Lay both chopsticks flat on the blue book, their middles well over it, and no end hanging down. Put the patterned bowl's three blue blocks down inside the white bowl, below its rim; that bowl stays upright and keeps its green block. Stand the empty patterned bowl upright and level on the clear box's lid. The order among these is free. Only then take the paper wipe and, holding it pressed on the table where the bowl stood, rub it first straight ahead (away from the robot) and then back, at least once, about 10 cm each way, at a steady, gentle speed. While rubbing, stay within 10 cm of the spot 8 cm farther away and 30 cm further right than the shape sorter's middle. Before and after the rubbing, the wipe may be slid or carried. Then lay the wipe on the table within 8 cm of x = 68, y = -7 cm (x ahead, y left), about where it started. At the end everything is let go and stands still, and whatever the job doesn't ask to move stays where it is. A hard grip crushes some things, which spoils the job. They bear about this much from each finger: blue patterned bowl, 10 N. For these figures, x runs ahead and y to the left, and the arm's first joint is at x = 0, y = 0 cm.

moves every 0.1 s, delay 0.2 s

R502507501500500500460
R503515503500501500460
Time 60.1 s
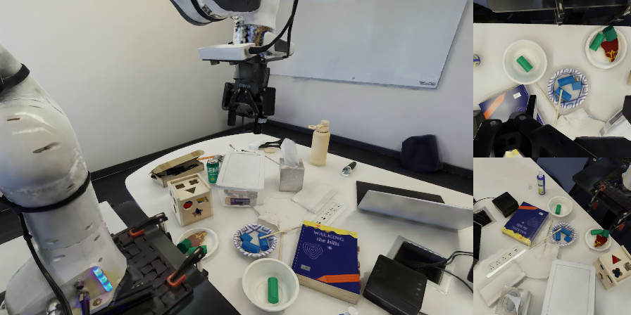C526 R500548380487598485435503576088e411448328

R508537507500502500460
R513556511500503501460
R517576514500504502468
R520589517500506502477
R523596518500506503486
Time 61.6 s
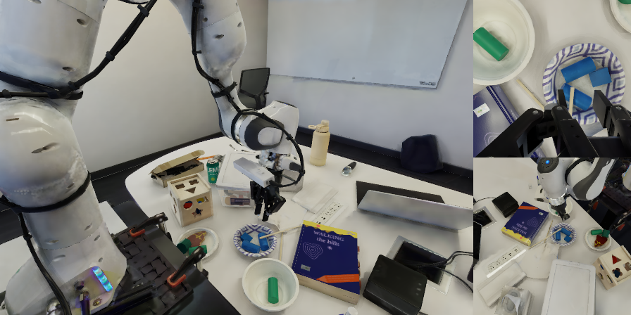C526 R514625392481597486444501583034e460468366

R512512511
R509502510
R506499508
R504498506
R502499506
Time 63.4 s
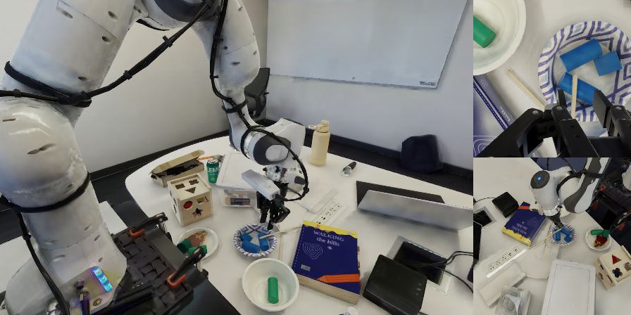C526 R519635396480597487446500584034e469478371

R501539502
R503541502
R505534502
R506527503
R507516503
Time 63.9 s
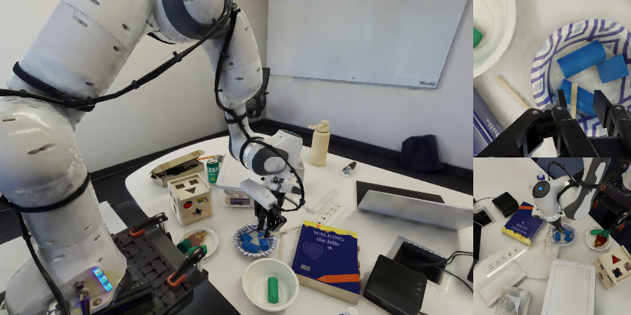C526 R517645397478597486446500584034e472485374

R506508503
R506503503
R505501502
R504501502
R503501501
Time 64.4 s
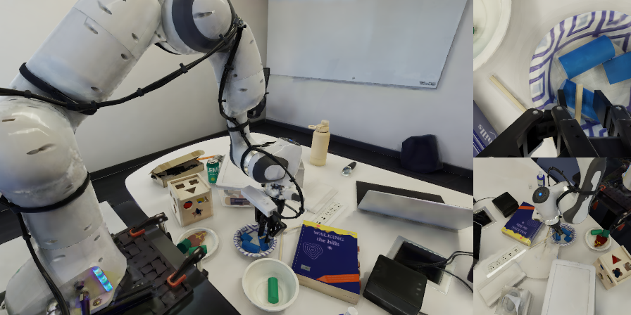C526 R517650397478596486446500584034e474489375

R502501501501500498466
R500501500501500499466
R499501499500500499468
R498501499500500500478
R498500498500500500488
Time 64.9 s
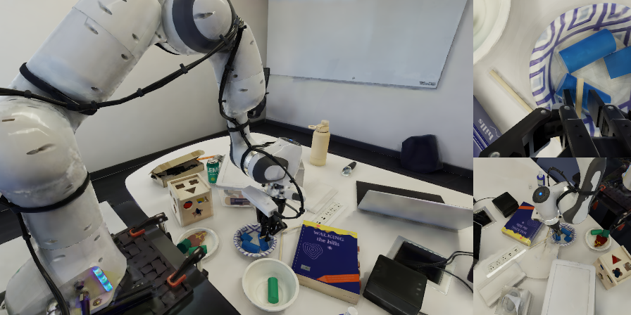C526 R519651398480597487446500584018e475490375

R498499498500500500495
R498499498500500500495
R498499498500500500495
R498499499
R498499499
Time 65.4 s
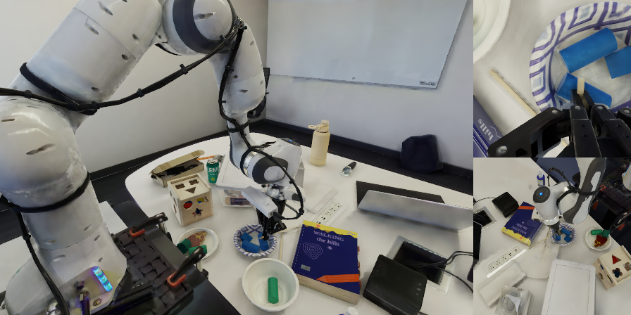C526 R519651398480597487446500584005e475490375

R498499499
R498499499
R498499499
R498498499
R498498499
R499498500
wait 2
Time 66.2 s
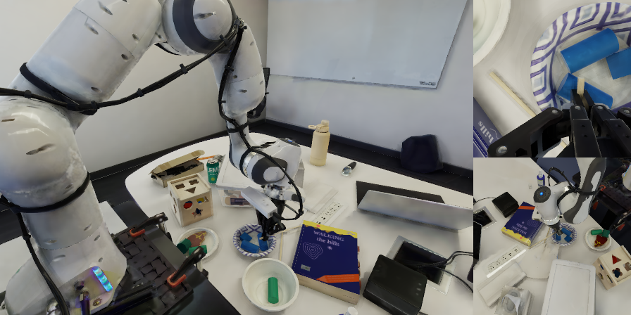C526 R518651397480597487446500584006e475490375

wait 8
R501495500501500498495
R501490500503499496495
R502476499507498489495
R502464498511497484495
R508463490511493485495
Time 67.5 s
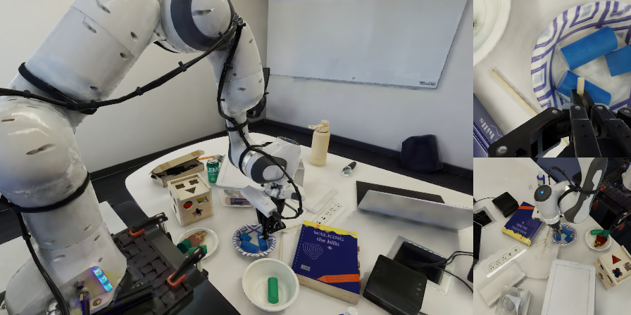C526 R519650398483598489446500584006e474488374

R513466481509490488495
R529478467506485493495
R544489458503481496495
R557499450502477498495
R566504447501475499495
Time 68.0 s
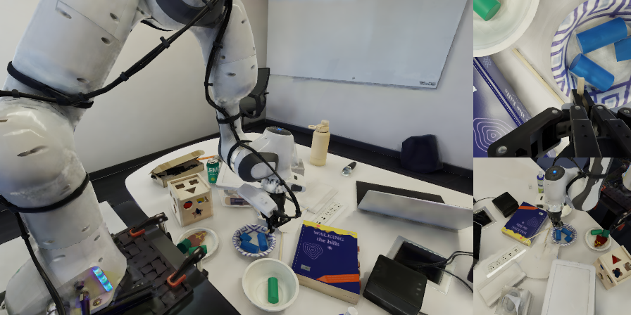C526 R525639393498600499439500579006e471479366

R571508448501473500495
R573512450500473500495
R567516458500475501495
R561518464499477501495
R547518476499482501495
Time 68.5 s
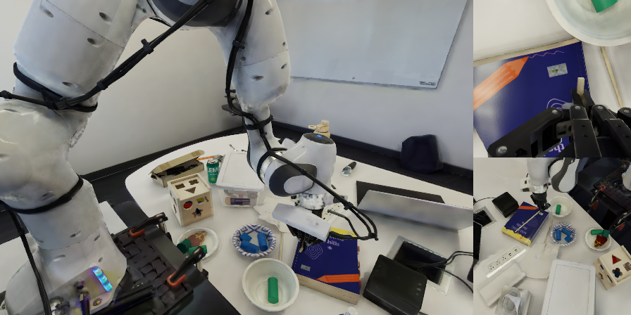C526 R546636371501600500419500559006e479480351

R536517486500486501495
R523515495500490501495
R515513500499493501495
R510512501499495501495
R508511501499496501495
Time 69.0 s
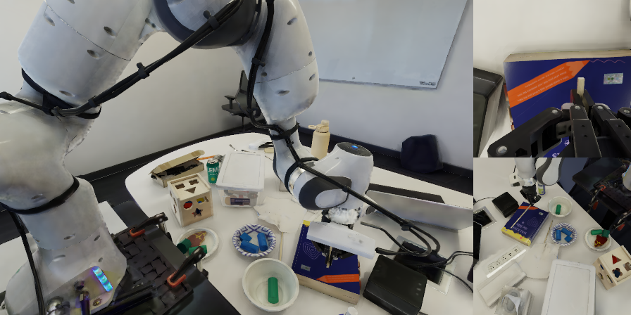C526 R559638362501600501411500545006e485486343

R507510500499496501495
R507510499499497501495
R507509499
R505507500
R503504500
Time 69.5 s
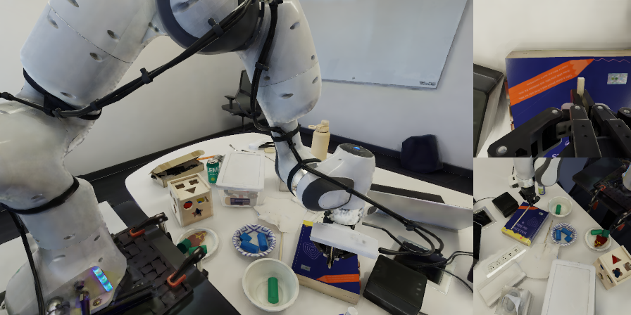C526 R560639362500600500410500543006e486488343

hold
hold
R499498500
R499498500
R498498500
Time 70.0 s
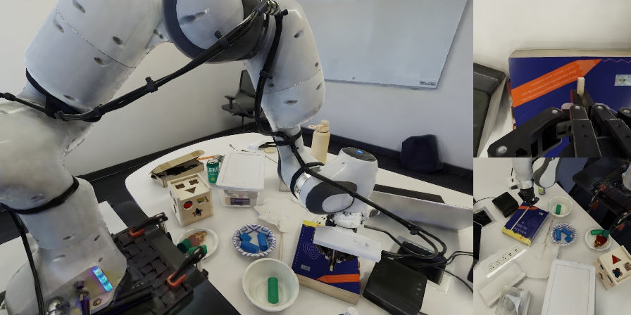C526 R562641362500600500409500542006e487490343

R498498500
R498498499
R498498499
R498498499
R498498499
R498502500
R498507500
R497516500
R497524500
R498527500
R501526500
R506519501
R509513501500500497495
R510509500500500497495
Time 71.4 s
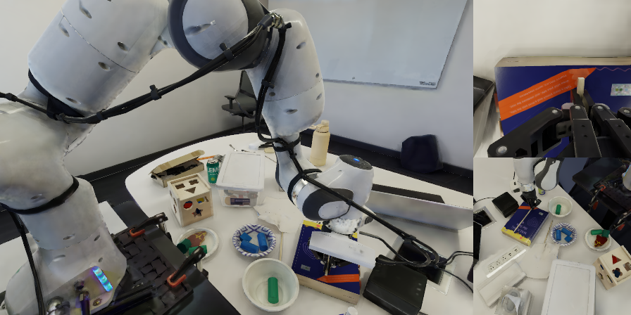C526 R559647362497600500409497542006e488493343

R510507500500500497495
R509507500500500497495
R508507500
R507507500500500498515
R505505499499500498515
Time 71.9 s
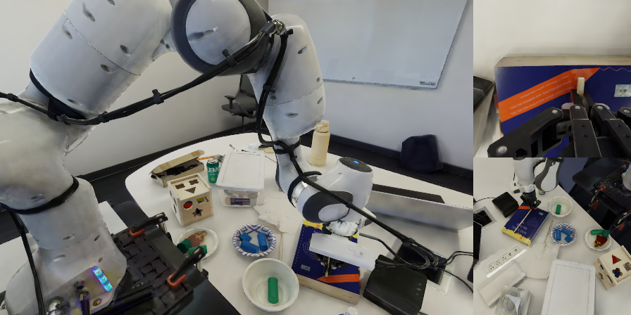C526 R560648362498600500409498542006e489494343

R503503499499500499515
R501501500499500499506
hold
R500498501
R499498501
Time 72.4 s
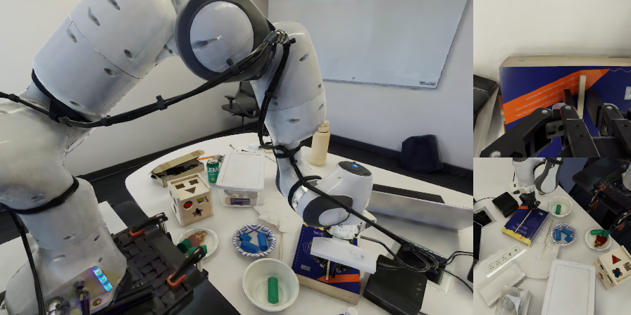C526 R561650362500600500409500541021e490496343

R499498500
R499498499
R499498499
R499498499
R499498500
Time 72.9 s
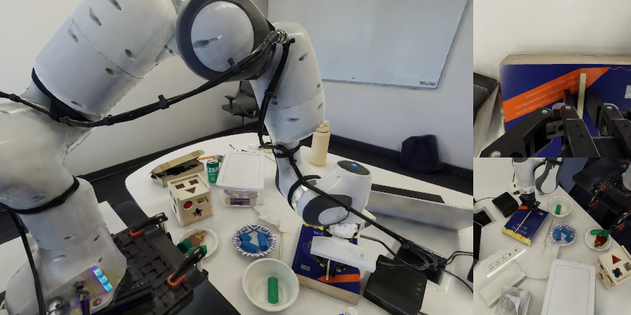C526 R561650362500600499409500541021e490496344

R499498500
R499498500
R499498500
R499498500
R499498500
R498498500
R498499500
R498499500
R498500500
R497500500
R497500500
R497500500
R498499500
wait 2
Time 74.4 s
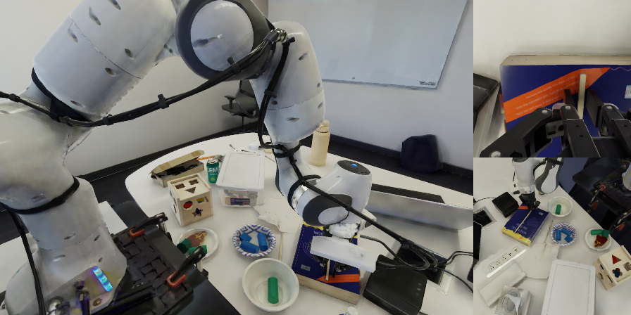C526 R561650362500600499409500542021e490496344

hold
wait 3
R500493500
R501485501
R493475508501497502521
R485468515501494504521
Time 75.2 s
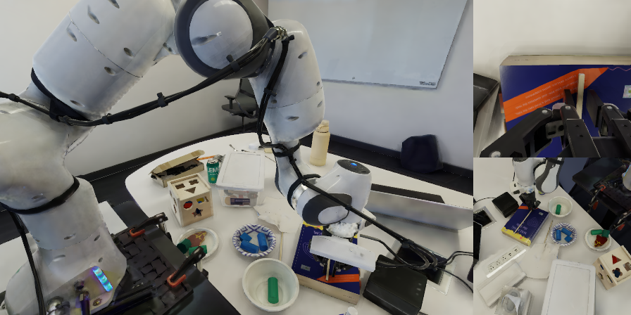C526 R561649362500600499409501542021e489495344

R466474532501488508518
R452482544502481510509
R438492555502476513500
R432498561502473514500
R431501563502472514500
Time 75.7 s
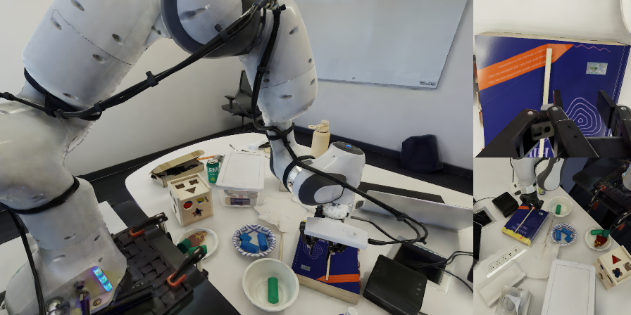C526 R553641372494600500405494532041e485488346

R432501563502471514500
R442506552502475512500
R452512541502479510500
R470519523502486506500
R483526511502491504500
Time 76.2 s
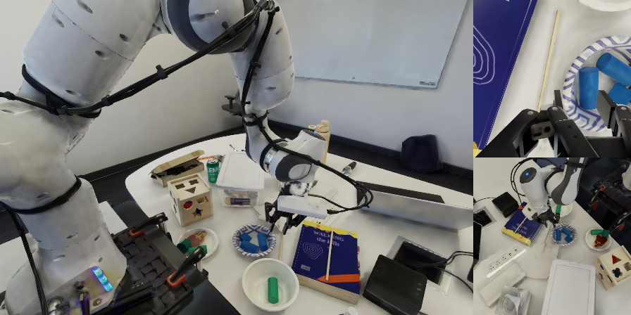C526 R526641397477597498403477501041e483486352

R495523503502495502500
R502518501502497501500
R507513503502498500500
R510509503503498499500
R511509504503498499500
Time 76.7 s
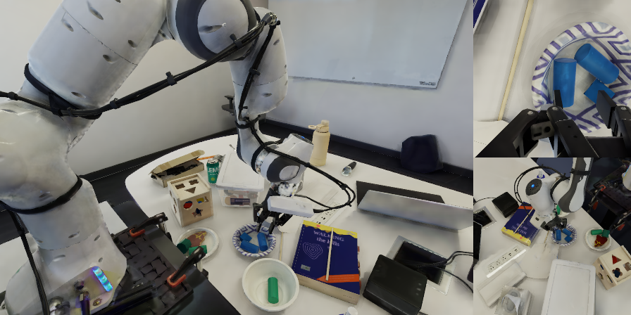C526 R518645400472596495404471493041e483488355

R511509504503498499500
R509508503
R507507503
R504505502
R502503502
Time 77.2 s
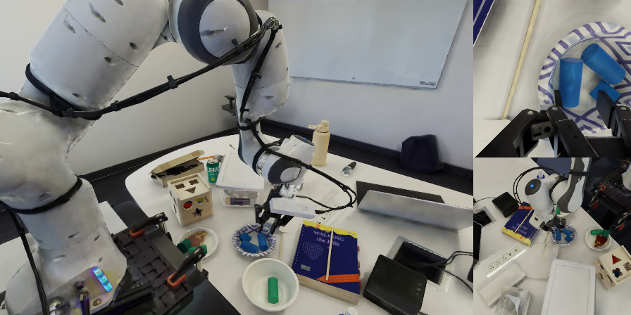C526 R520647400473596497404472491041e484490355

hold
R499498501
R499498501
R498497500
R498497500
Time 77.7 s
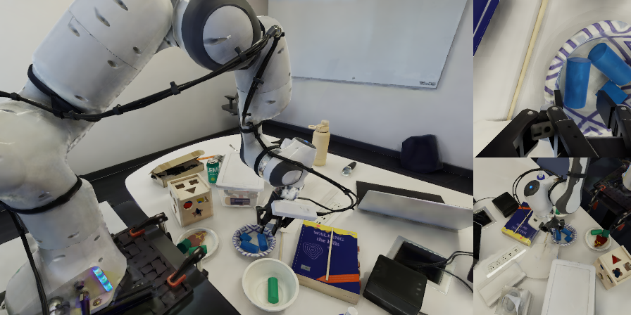C526 R521648401473596497404473490041e485492355

R498497500
R498497500
R498498500
R498498500
R499498500
R499498499
R496501498499502500500
R494505496499504500500
R491513496499504500500
R489520496499504500500
R490525496500504500500
R492527497499503500500
R494526498
R496524499
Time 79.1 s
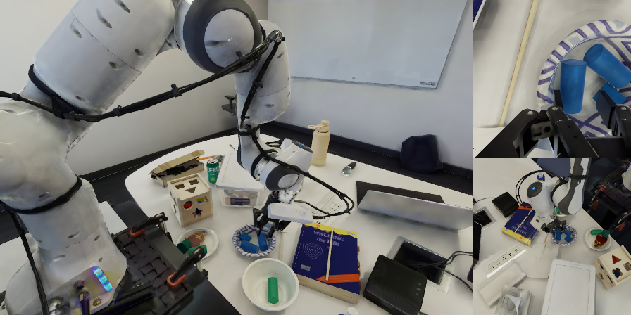C526 R518651400472596498404472492041e486493355

R499518500
R502514500
R503510500
R504509500
R504508500
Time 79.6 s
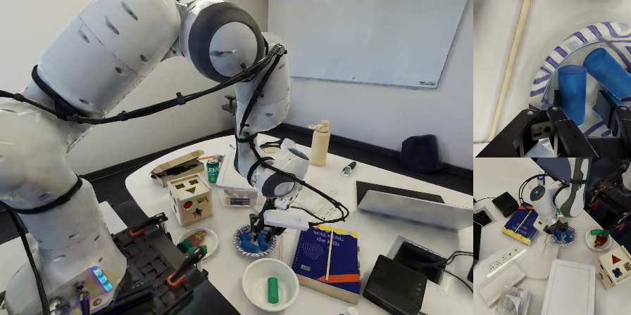C526 R515656400472596498404472492041e487496356

R504508500
R504508500499502499460
R503507500500501499460
R502505500500501500462
R501502500500500500471
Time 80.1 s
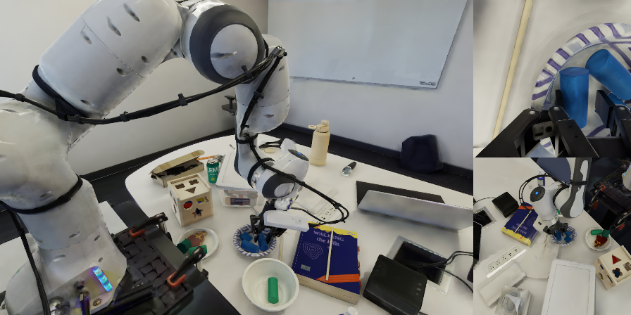C526 R516657400472596498404472494035e487497357

R501502500500500500472
R501502500500500500472
R501502500
R501502500
R501502500
R501502500
R501502500
R501502500
R501502500
R501502500
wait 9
R502495500
R504489500
R509471499
R512453497
R508443482500501498490
R501437468500503497490
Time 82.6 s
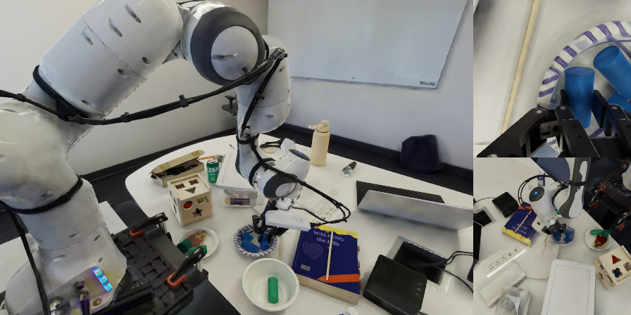C526 R519656401474596498404474494029e487496357

R486447443500505494490
R473458424499506491490
R464470410500507488490
R459475404499508486490
R459477412500508487490
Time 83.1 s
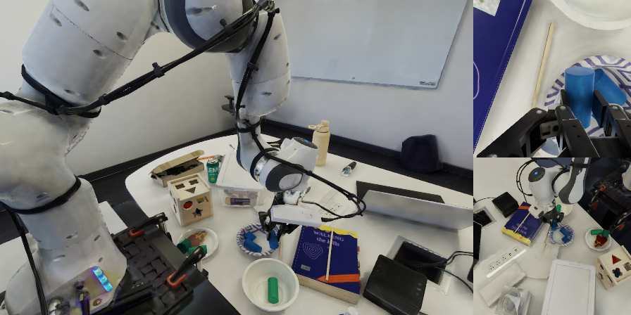C526 R524644387482598499402482500029e482485350

R461476422500507488490
R467476444500505492490
R473477462500504494490
R479479481500502497490
R484481492
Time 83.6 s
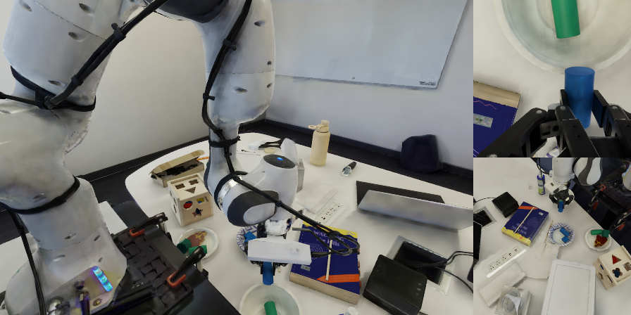C526 R515643358498600499400498509029e478476343

R486483498
R488484499
R488485499
R489486498
R492489498
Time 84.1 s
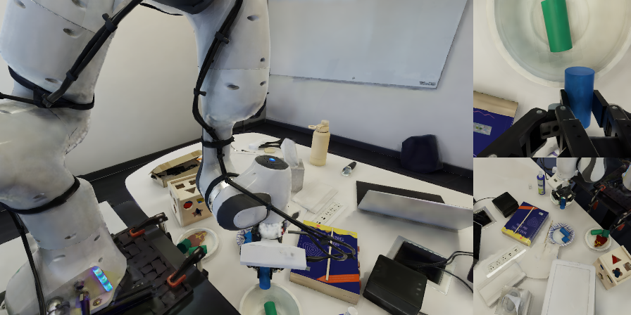C526 R513641355499600499401499511029e476474342

R496492499
R499496499
hold
R502503500
R502504500
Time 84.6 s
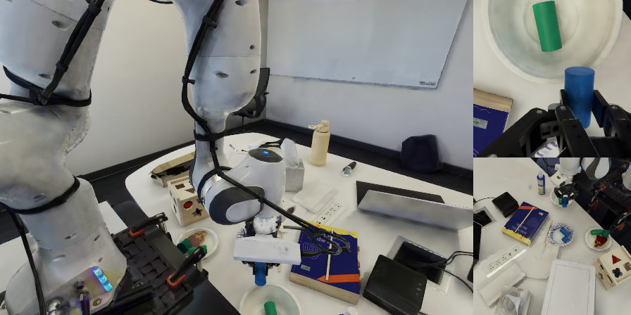C526 R510637354500600500401500511029e472471342

R502504500
R502504500
R502504500
R502504500
R502504500
R502504500
R502503500
R502502500
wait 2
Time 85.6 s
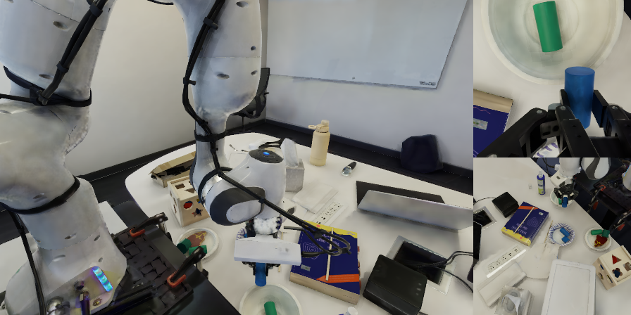C526 R511638354500600499401500511029e473471342

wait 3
R501499493
R502499486
R507499468
R511499453
R513500449
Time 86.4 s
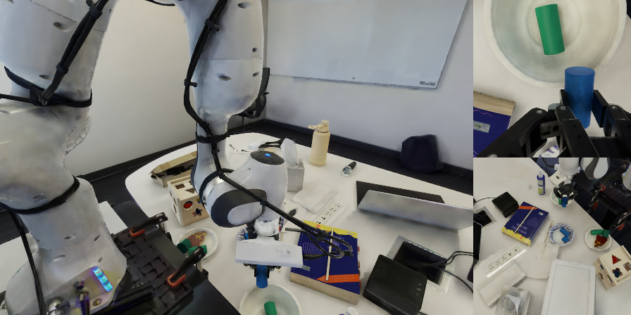C526 R511638352500600499401500511029e473471340

R512502452
R508513470
R504525488
R501531500
R502533505
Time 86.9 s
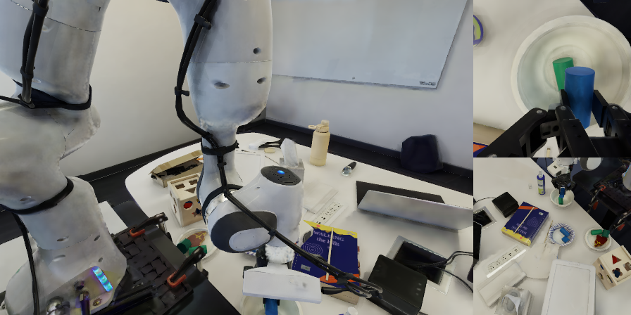C526 R515639335500600499401500513029e475473330

R503525504
R504515503
R505507502
R505502501
R505500506
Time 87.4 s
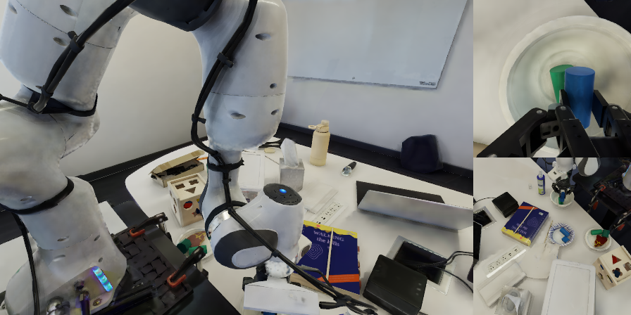C526 R514647335498600499401498512029e480480330

R504499512
R504500518
R504500522
R504500524
R504500525
